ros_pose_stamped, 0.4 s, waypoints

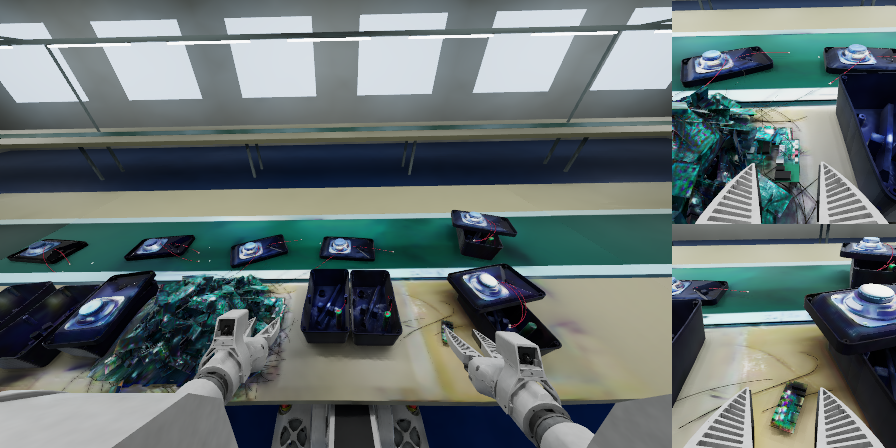R 171 -292 101, 84 -6 -54, -7 -100 0, 59. L 201 236 109, 80 0 -60, 0 -100 1, 56. Base. Camera -116 28 654, 83 2 -56, 1 -100 -2
right_pose: {position: {x: 0.1709, y: -0.2920, z: 0.1009}, orientation: {x: 0.877, y: -0.032, z: 0.479, w: 0.015}}
right_gripper: {position: 0.0592}
left_pose: {position: {x: 0.2005, y: 0.2357, z: 0.1095}, orientation: {x: 0.893, y: 0.003, z: 0.450, w: 0.003}}
left_gripper: {position: 0.0560}
base: {forward: 0.0000, left: 0.0000, turn_left: 0.000}

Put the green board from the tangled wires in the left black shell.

right_pose: {position: {x: 0.1744, y: -0.2928, z: 0.0956}, orientation: {x: 0.881, y: -0.045, z: 0.471, w: 0.025}}
right_gripper: {position: 0.0603}
left_pose: {position: {x: 0.2054, y: 0.2363, z: 0.1042}, orientation: {x: 0.893, y: 0.003, z: 0.450, w: 0.003}}
left_gripper: {position: 0.0573}
base: {forward: -0.0002, left: 0.0004, turn_left: 0.000}
